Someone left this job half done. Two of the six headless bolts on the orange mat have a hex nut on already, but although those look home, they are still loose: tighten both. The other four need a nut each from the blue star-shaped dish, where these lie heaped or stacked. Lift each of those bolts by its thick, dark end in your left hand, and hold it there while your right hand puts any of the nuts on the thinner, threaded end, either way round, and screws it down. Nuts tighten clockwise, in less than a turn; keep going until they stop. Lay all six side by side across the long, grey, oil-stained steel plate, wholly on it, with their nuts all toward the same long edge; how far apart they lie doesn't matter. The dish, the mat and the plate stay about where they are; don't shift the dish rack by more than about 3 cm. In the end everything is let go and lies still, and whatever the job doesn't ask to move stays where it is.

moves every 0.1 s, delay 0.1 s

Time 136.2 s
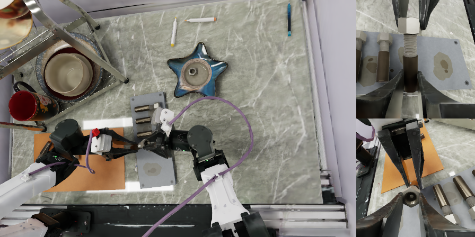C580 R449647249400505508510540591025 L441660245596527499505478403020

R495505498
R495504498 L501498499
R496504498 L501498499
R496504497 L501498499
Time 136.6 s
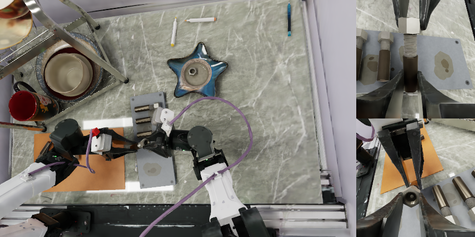C580 R449648249400504508509540591025 L441660245596527500506478403020

R496504497 L501498499
R496504497498500500528 L501498499
R496504497498500500528
R497504497499500500526 L501498499
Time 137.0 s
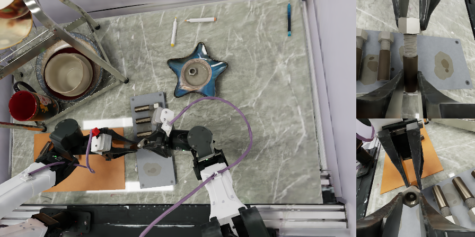C580 R449648249400504508509540591038 L441660245596527500506478403020

hold
R505499503 L500502498
R505499503 L499502499
R504499501 L499503499
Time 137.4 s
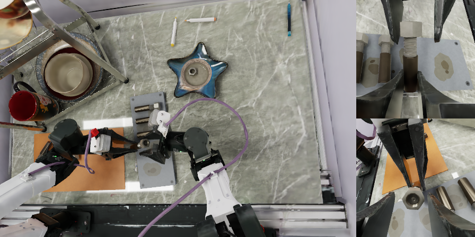C580 R447649248400504506507541591052 L441659245597526499505480402020

R503501501499499495500 L499502499
R503501500498497491500 L499502499
R502501500498494484500 L499502499
R501497501500492480500 L499502499
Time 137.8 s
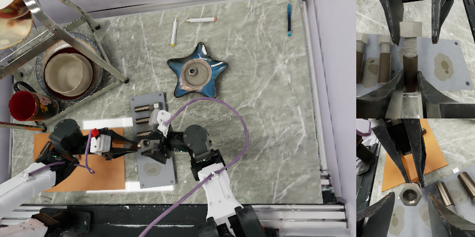C580 R448651248401509506509543590052 L441659245597526499505480402020

R501499497499490476500 L499502499
R503507491496489473500 L499502499
R504515484493488471500 L499502499
R504516480492487470500 L499502499
